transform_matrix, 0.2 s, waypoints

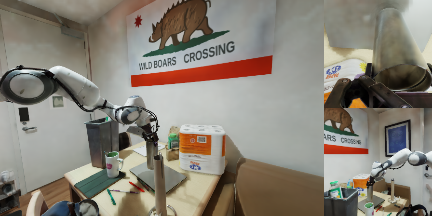R 808 -16 231, 37 1 -93, 0 100 1, 80. Camera 230 -627 566, 74 66 -11, 66 -75 -2
matrix: -0.931 0.000 0.366 0.808 0.003 1.000 0.008 -0.016 -0.366 0.009 -0.930 0.231; gripper: 0.080

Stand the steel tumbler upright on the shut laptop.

matrix: -0.922 0.086 0.378 0.849 0.080 0.996 -0.031 -0.084 -0.380 0.002 -0.925 0.224; gripper: 0.040
